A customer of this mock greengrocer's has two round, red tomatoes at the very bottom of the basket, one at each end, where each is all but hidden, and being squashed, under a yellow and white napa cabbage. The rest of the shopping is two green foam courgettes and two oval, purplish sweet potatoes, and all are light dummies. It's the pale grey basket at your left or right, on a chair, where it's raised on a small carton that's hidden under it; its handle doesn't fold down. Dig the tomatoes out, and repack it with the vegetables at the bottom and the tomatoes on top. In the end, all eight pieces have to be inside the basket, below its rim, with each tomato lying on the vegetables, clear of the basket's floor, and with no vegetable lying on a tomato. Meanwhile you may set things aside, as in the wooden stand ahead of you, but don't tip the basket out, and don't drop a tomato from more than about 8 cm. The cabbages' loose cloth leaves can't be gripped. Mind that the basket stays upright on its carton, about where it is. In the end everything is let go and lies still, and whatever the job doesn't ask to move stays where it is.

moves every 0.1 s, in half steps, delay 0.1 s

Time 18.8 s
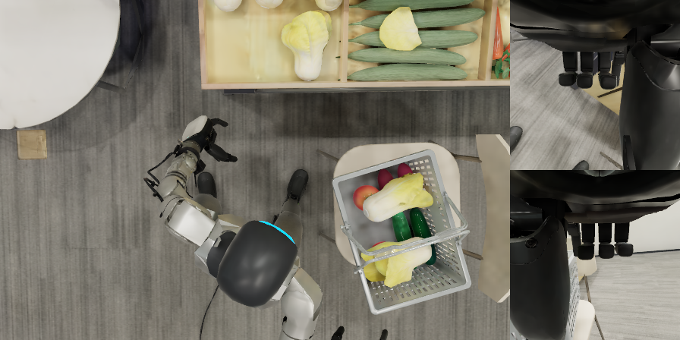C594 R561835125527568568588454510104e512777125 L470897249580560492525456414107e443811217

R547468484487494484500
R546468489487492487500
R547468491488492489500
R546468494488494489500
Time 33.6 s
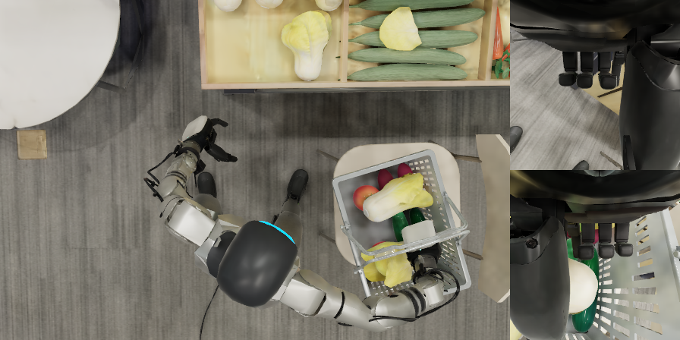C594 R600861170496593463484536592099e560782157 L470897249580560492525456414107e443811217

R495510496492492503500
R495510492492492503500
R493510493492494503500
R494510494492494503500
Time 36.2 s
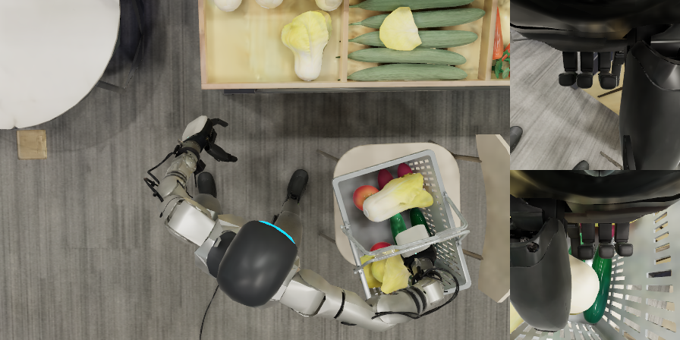C594 R596860163494591458477540589062e560779155 L470897249580560492525456414107e443811217

R510438544548514490490
R513448553552518488490
R518454557551520486490
R522464562548522486490
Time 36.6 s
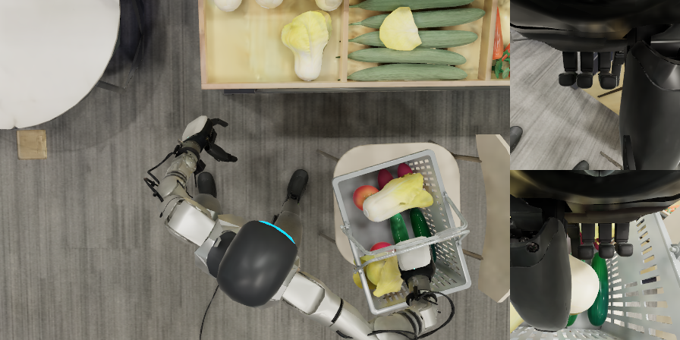C594 R593856165492598480488519597062e557773147 L470897249580560492525456414107e443811217

R524468563547520484490
R525474553535514487490
R521482546527512487490
R518490543526510488490
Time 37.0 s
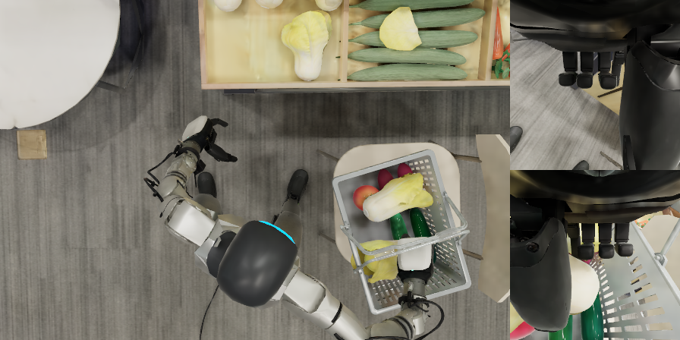C594 R593855172494600498498502600062e554774144 L470897249580560492525456414107e443811217

R515494545528512489490
R517492537524510489490
R518492531520508487490
R516494528518506488490
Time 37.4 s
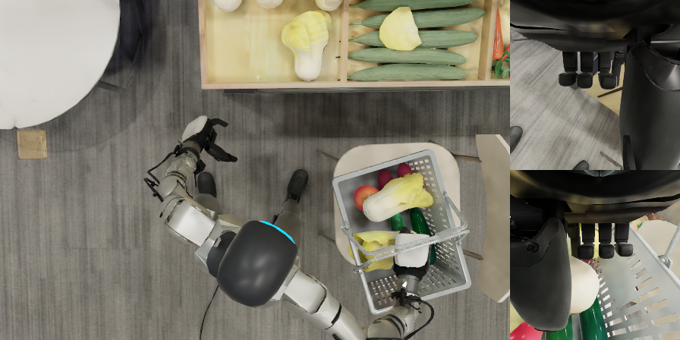C594 R592857176497600509504491599062e553778142 L470897249580560492525456414107e443811217

R515498526517504489490
R515498523514504488490
R514498517511504488490
R513496516511504488490
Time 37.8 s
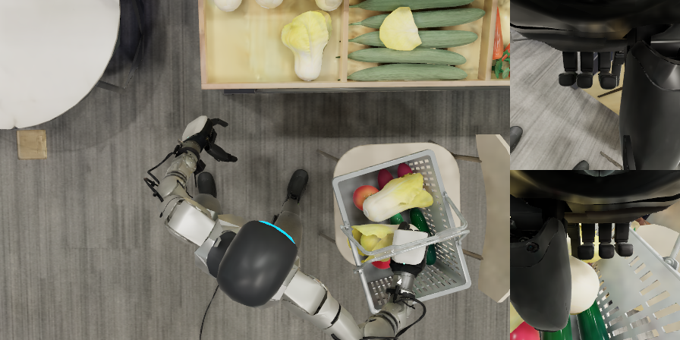C594 R591860180500599516506484598061e551782142 L470897249580560492525456414107e443811217

R513494516511502491490
R513496516511502491490
R513494513509502492490
R511494510507502493490
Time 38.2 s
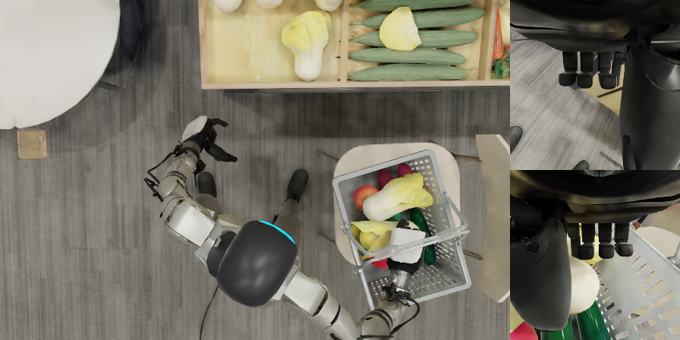C594 R592861181503598520507479598061e550785142 L470897249580560492525456414107e443811217

R507496510506502494490
R507496510506502494490
R507498510506502494490
R504498509507500496490
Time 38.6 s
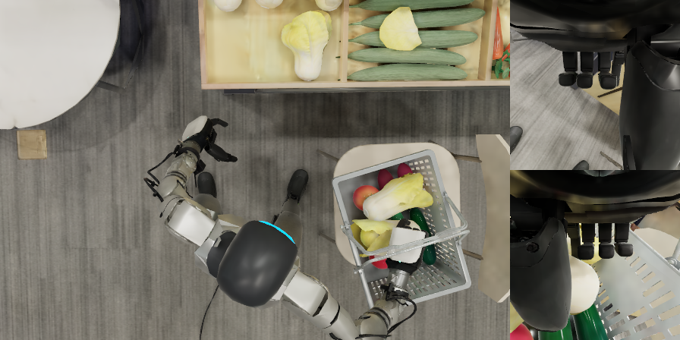C594 R592862182506597522507478597061e549786142 L470897249580560492525456414107e443811217

R501500509505500497490
R500500507
R498500508503502498490
R498502508
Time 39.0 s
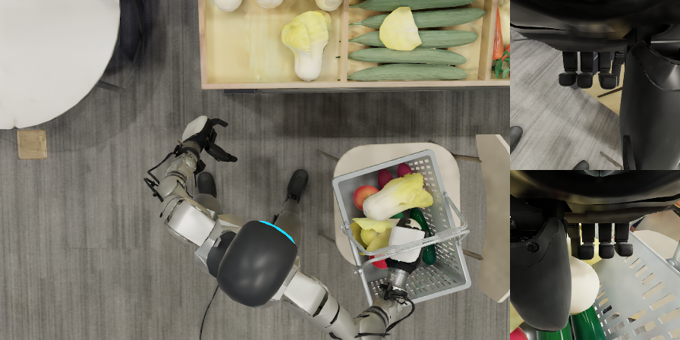C594 R592862183508597523507476597061e549787143 L470897249580560492525456414107e443811217

R498502508504502499490
R496504505
R495504503504500499490
R495506503
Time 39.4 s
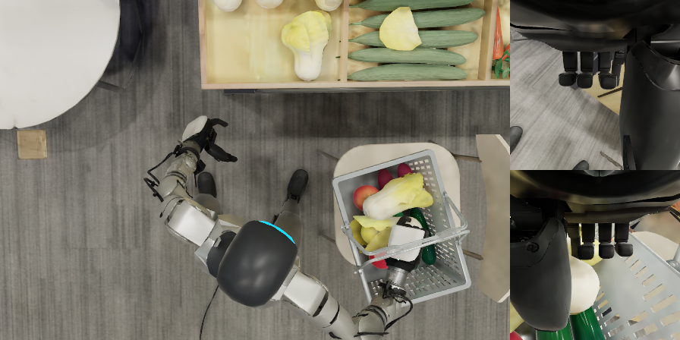C594 R593863184509596525508474596061e548789143 L470897249580560492525456414107e443811217

R495506503
R494506502503502501490
R494506502
R494506502
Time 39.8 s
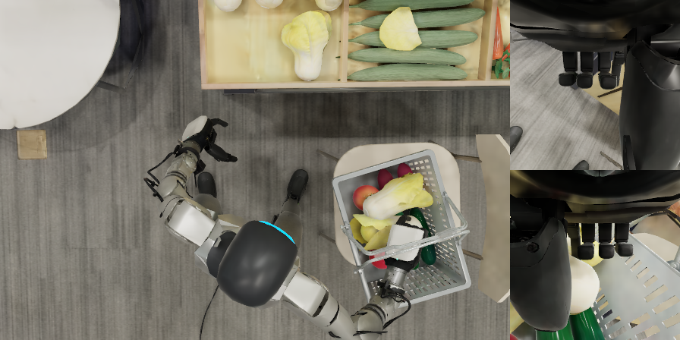C594 R592863185511596527508472596061e548790143 L470897249580560492525456414107e443811217

R496506501
R496506501
R494504499
R494504499
